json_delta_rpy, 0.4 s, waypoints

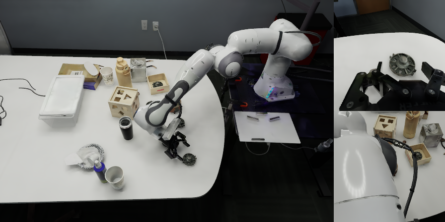R 458 362 46, -77 35 -54, 41 91 1, 88. Camera 533 977 1140, 3 -64 -77, -100 -4 0

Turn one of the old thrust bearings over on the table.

{"arm": {"position": {"x": 7.1, "y": 4.1, "z": -4.8}, "rotation": {"roll": -0.7, "pitch": 0.1, "yaw": -0.2}}}
